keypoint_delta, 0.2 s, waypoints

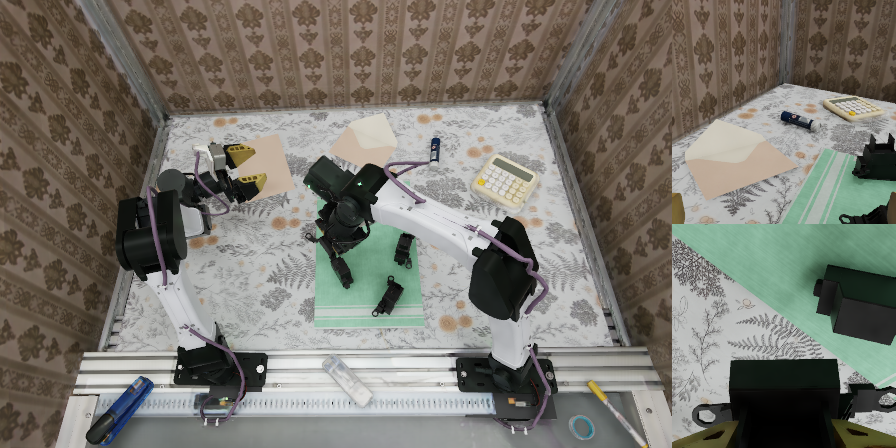R -49 797 396, -29 95 9, 57 24 -79, 31. L -224 761 572, 91 -7 40, 40 -6 -91, 77. Camera 943, -5 88 48, 100 5 0

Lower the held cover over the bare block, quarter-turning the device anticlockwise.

R495498491553518463516497510 L500500500502500496498500504
